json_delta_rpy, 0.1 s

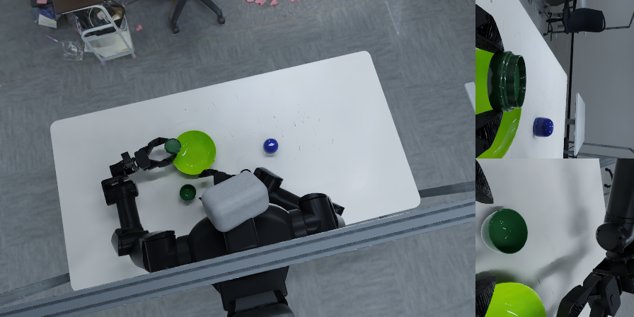R 234 134 87, 13 83 -55, 98 -18 -2, 85. L 431 204 107, 24 -96 -13, -97 -24 0, 67. Camera 53 -3 1477, 19 -4 -98, -23 -97 0

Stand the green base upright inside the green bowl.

{"right": {"position": {"x": 21.5, "y": -3.9, "z": 9.1}, "rotation": {"roll": -0.1, "pitch": 1.5, "yaw": -2.7}, "grip": 1.00}, "left": {"position": {"x": -3.7, "y": -7.5, "z": -1.6}, "rotation": {"roll": 0.0, "pitch": 0.5, "yaw": 0.6}, "grip": 0.48}}
